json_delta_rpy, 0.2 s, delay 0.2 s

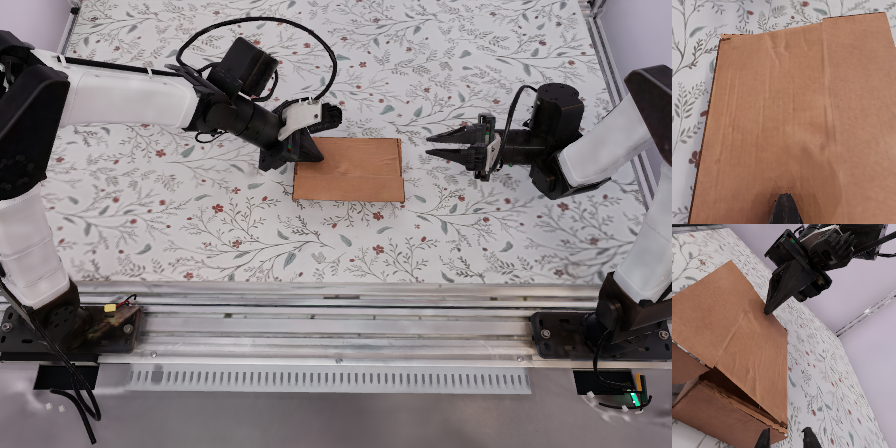R 291 -153 99, 10 99 -13, 69 2 72, 18. L 279 39 77, -1 -74 -68, -100 1 0, 0. Camera -179 13 750, 45 -1 -90, 1 -100 2

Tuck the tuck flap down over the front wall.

{"right": {"grip": 0.20}, "left": {"position": {"x": -0.3, "y": -0.1, "z": -2.1}}}
